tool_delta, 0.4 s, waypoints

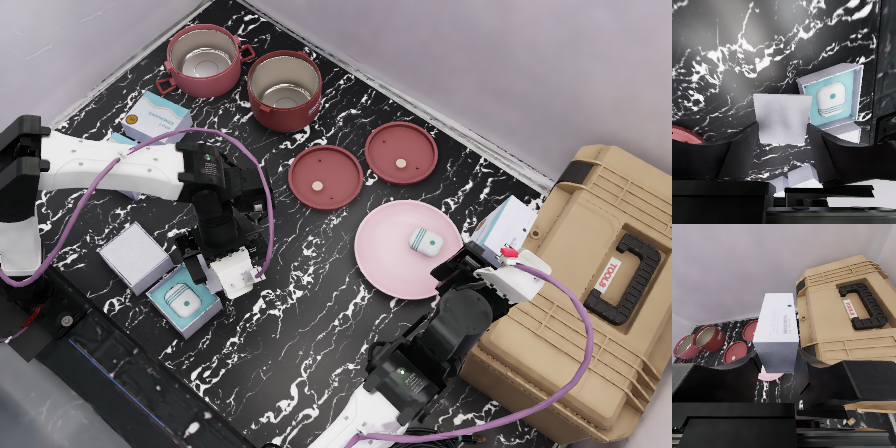R 227 833 373, 52 18 83, 79 25 -55, 46. L -165 1059 469, 8 94 -32, -89 -7 -45, 77. Camera 1131, 3 89 45, 100 -3 0

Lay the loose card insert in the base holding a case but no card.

R462441465509478521494 L496558490515502478495
